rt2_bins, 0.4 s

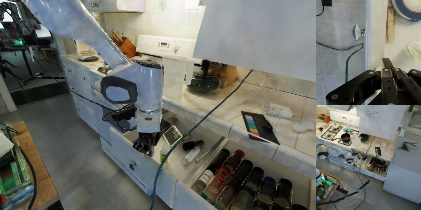R 414 -445 122, 0 1 -100, 100 4 0, 0. Camera 128 -758 565, 64 60 -48, 70 -72 2

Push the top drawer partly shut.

0 116 128 128 128 128 128 255
